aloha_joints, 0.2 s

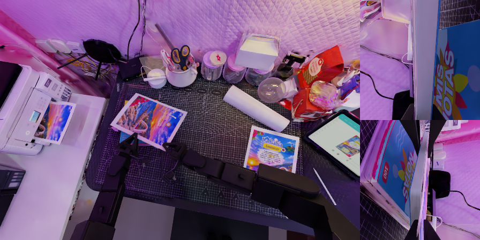R joints -39 -12 90 -60 38 -3 9, 349 331 100, 36 91 -22, 22 15 96, 4. L joints -18 -47 -4 77 -38 17 18, 375 474 81, 97 -18 -18, -19 -5 -98, 12. Camera 232 195 828, 30 12 -94, 15 -99 -8
[-0.307, -0.825, -0.064, 1.345, -0.663, 0.304, 0.312, 0.12, -0.687, -0.213, 1.576, -1.047, 0.672, -0.050, 0.159, 0.04]

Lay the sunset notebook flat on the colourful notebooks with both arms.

[-0.303, -0.823, -0.063, 1.338, -0.665, 0.303, 0.305, 0.00, -0.687, -0.216, 1.574, -1.045, 0.671, -0.044, 0.167, 0.00]
